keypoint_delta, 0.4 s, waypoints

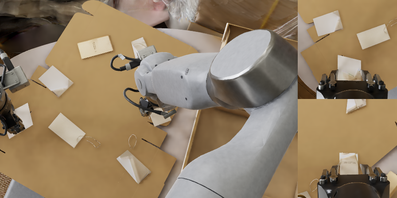R 25 1097 269, 0 100 0, 93 0 38, 53. L -332 1055 234, 1 100 0, 51 0 -86, 55. Camera 1118, 0 96 26, 100 0 0

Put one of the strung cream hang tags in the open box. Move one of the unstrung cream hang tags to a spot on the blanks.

R500504499516501507483501493 L500500500496500506503500494
